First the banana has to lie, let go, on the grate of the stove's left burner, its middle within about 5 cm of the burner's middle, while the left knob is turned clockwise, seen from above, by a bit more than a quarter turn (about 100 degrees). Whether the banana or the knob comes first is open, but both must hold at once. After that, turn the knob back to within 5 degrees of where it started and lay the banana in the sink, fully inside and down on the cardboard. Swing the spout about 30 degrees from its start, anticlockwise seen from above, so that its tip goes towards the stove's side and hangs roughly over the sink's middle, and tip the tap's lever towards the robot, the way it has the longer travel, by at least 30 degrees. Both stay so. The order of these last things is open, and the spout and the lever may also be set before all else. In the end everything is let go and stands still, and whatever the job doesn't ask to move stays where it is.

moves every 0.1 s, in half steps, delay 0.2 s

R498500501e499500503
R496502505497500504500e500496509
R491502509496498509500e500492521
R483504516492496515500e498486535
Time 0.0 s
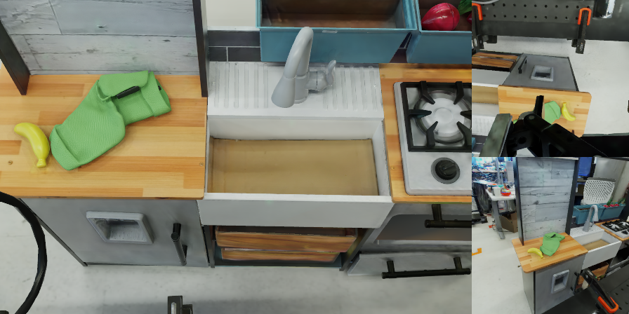C566 R425619278501600508401502489084e452517162

R477506526490494523500e496482552
R473506539486494530500e495476573
R472506553486494534500e493472590
R473508569487494539500e494472608
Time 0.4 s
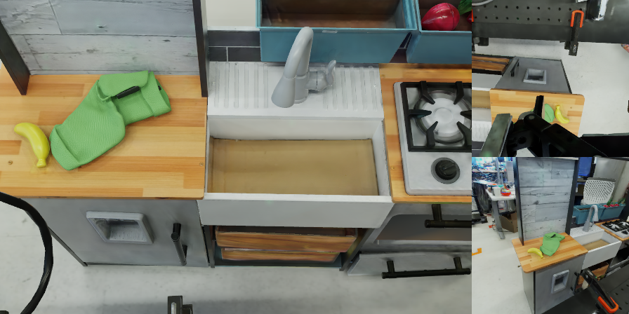C566 R423620278494600505401495488084e452516165

R477510580489494544500e494472621
R483514595491496548500e494476634
R490518609494498548500e496482642
R500522624501500549500e497488653
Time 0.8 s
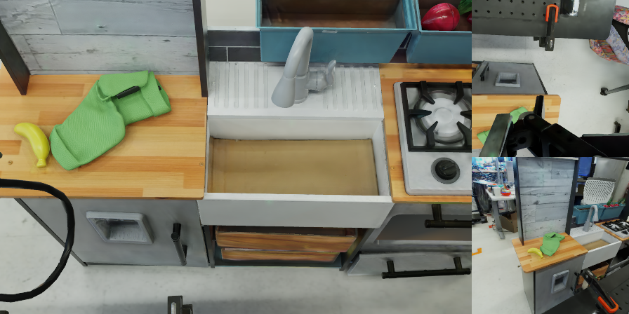C566 R420621285475597499404475487084e452513176

R514528637506504549500e501498660
R529536650512506548500e506508664
R550544659516510543500e507518668
R570556667523514540500e511530671
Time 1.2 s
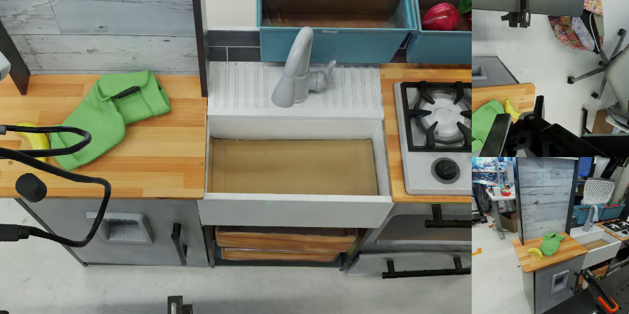C566 R420624300451587500413452488084e452512194

R591566671528518532500e515540669
R611576672535520527500e518552667
R635586669539522518500e523564662
R656596662541524510500e524574657
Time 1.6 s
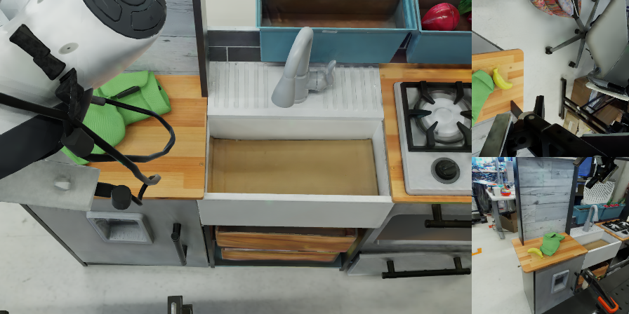C566 R430631321435575515424436489084e454515215

R674606653543526500500e527584649
R688612638544526493500e529594641
R699616623543526484500e532602633
R708616607541526476500e534606620
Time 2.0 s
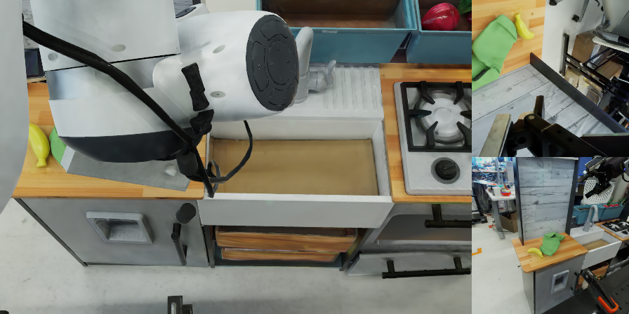C566 R454644341436566539425435487084e458524235

R711614592540524470500e536612610
R714612575538520464500e535614599
R710608559535518459500e533616589
R702600545531516456500e534614577
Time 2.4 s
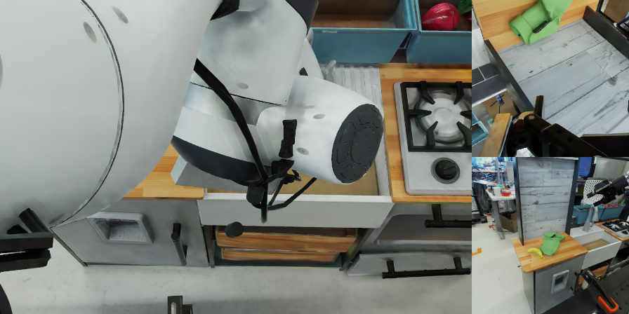C566 R485661354451563561417446488084e463537251

R690592533528512455500e533612566
R678582524524510456500e530608557
R662574516521508455500e528602549
R646564511519504458500e525596539
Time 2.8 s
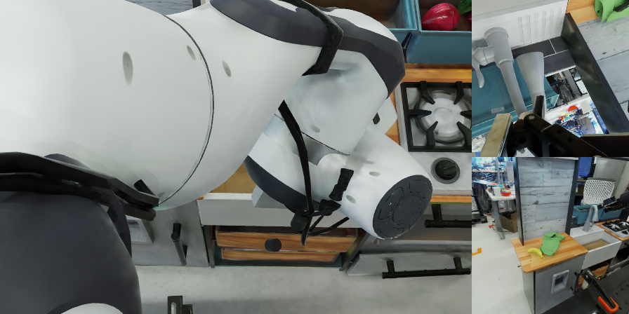C566 R515676357472562573406467492084e467551261

R627554510515502460500e524586533
R610544507514502466500e522576525
R591534509512500471500e519566519
R570524508510500477500e515552515
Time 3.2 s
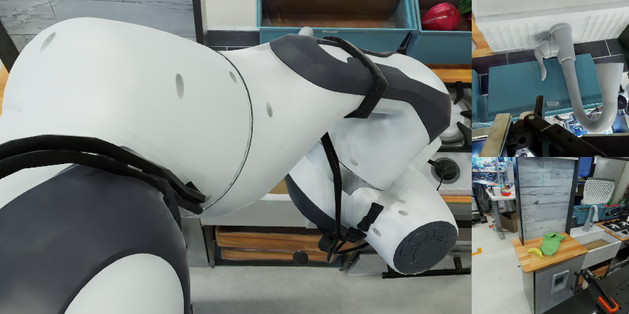C566 R536686355488561579401487495084e471563266

R549514512509498482500e510540511
R532506513507498487500e508526507
R519500515505498493500
R515496515506498494500
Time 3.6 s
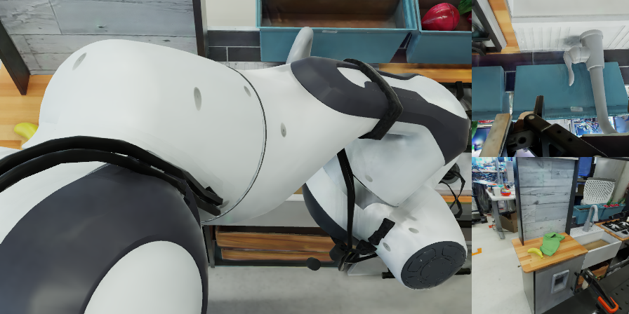C566 R545690354495560580400498496084e472569268

R514494513504498495500
R513496511505498497500
R513496511505498497500
R511498508
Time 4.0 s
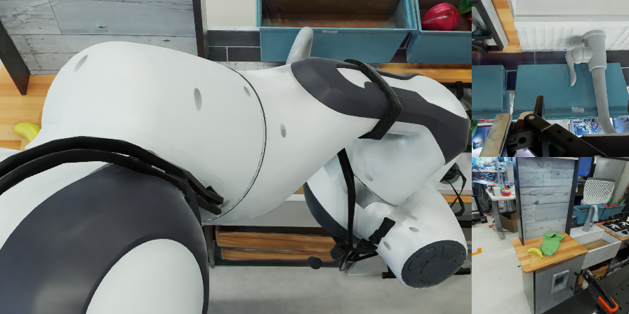C566 R546691355495559580400499495084e473570268

R507500505
R504500503
hold
hold
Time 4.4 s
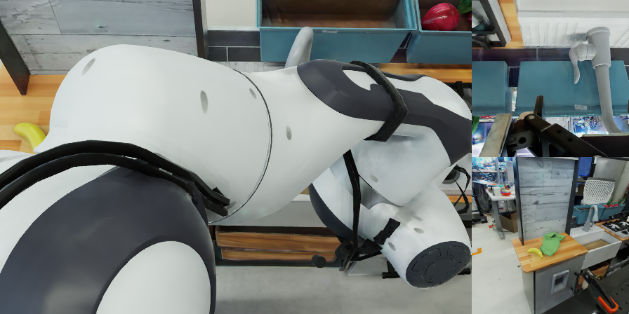C566 R547690356495558581400500494084e473571268

hold
R498510517488502499460
R498522535478502498460
R497536554465502498460
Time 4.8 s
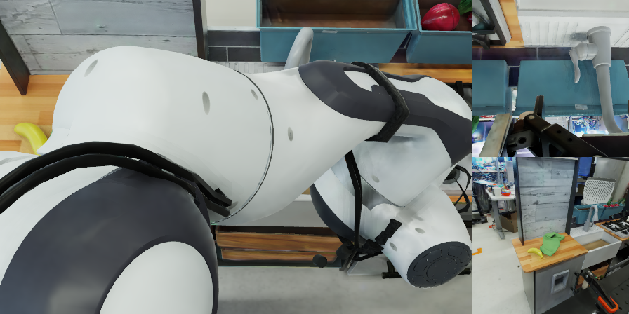C566 R548690356495557582400500494083e473572269

R491548564456500498460
R495540550465502498463
R502540546467502497473
R508540536469504496482
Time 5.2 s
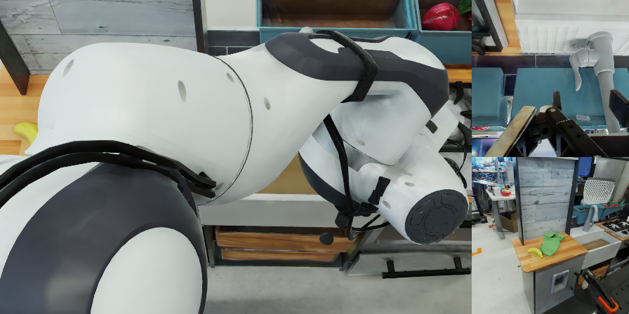C566 R546693363495567574400500493047e472576270

R513536534469504496492
R513528529475504495500
R512524527478506496500
R512520523479506495500
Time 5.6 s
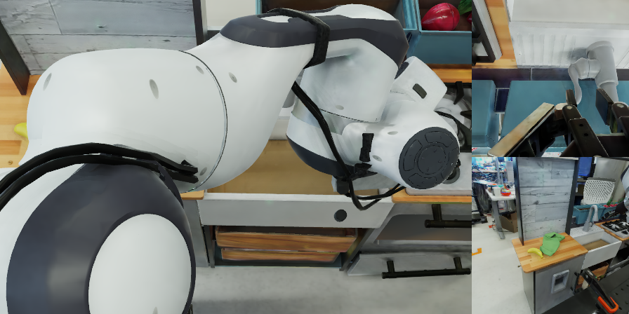C566 R545698369494575565400499492025e470584272

R513516520481506494500
R513512520483506493500
R513512520484506495500
R513510520484506495500
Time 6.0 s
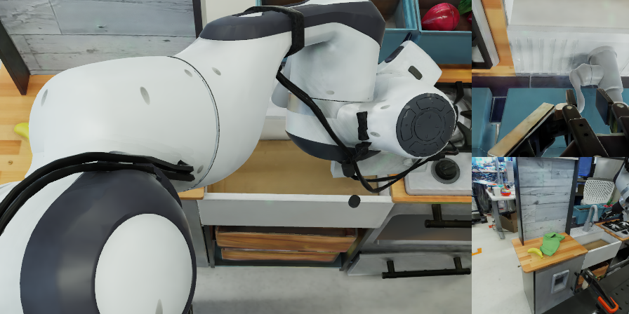C566 R545701372494580560400498492025e470590272

R514508518486506494500
R513504511488504495500
R513502507491504496500
R513498502493506495500
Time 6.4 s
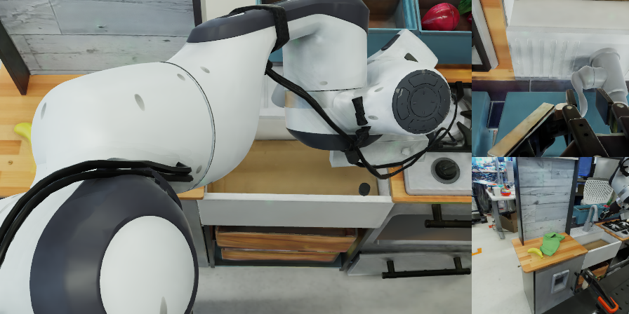C566 R545703375494583555400498492025e470594272

R514496501494506497500
R513494500494506497500
R513494500494506497500
R510494502496504497500
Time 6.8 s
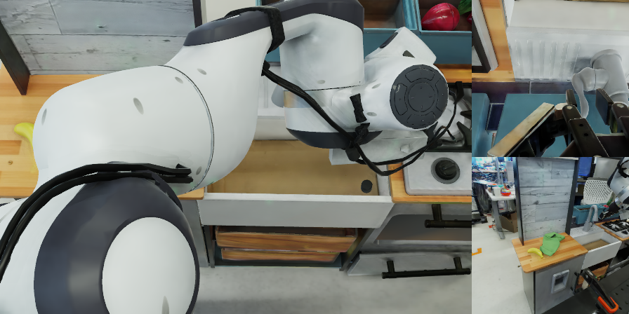C566 R545704375495584554400499492025e471595272

R508496502
R504500500
hold
hold
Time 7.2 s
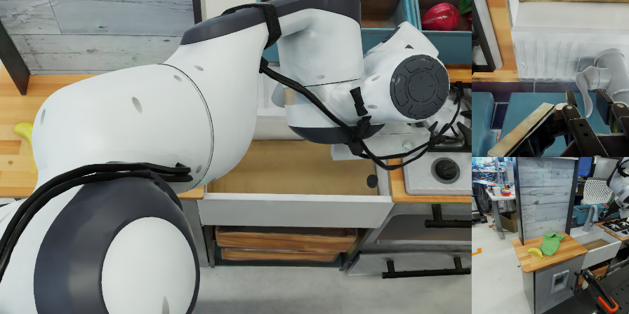C566 R546703376497585553400500494025e471595272

hold
hold
hold
hold
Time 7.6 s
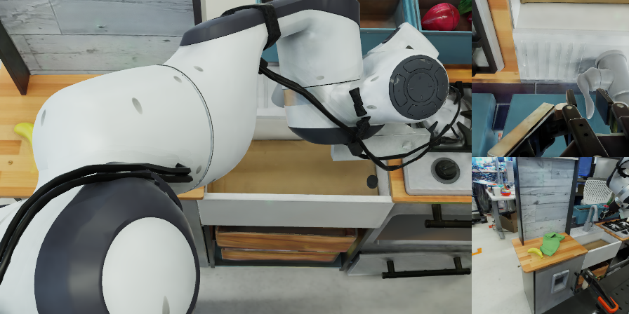C566 R547703376497585552400500494025e471596272

R493502508
R488504515
R483508523
R477512526
R478514527
R481516528
R488514529
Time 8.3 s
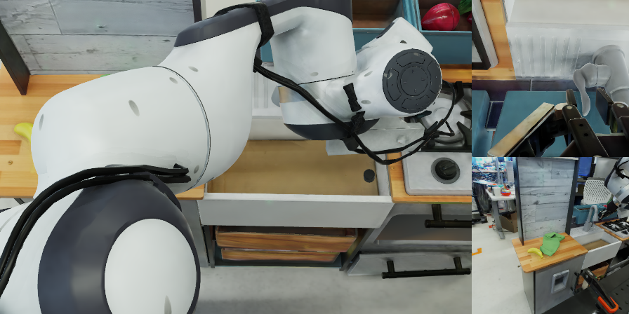C566 R545703378497585553400500494025e471598272

R493514529
R500512530
R504512529
R507508521
